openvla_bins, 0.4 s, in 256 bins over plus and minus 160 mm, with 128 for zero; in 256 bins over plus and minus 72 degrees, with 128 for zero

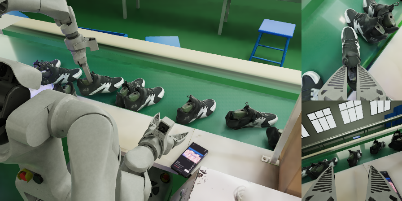R 81 93 988, 39 -26 88, 82 53 -20, 119. L -312 -117 1336, 17 73 66, 27 61 -75, 30. Camera 833, 0 -77 -64

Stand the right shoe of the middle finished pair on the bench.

128 128 128 128 128 128 252 128 120 122 128 128 128 25
